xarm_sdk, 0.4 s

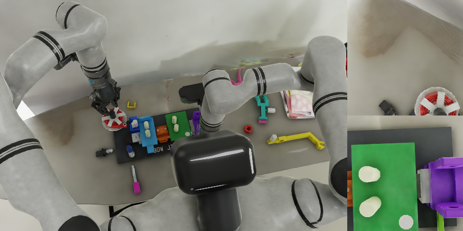R 252 -74 30, 0 0 -100, 2 -100 0, 12. L 386 179 143, 1 1 -100, 65 -76 0, 27. Camera -61 85 870, 47 -9 -88, -20 -98 0
right.set_servo_cartesian([251.6, -73.6, 30.3, -179.9, 0.1, 1.1])
right.set_gripper_position(160)
left.set_servo_cartesian([385.8, 178.8, 142.7, -180.0, -1.1, 40.8])
left.set_gripper_position(376)

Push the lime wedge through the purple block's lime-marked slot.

right.set_servo_cartesian([260.2, -73.1, 30.6, -179.8, 0.0, 1.0])
right.set_gripper_position(0)
left.set_gripper_position(382)
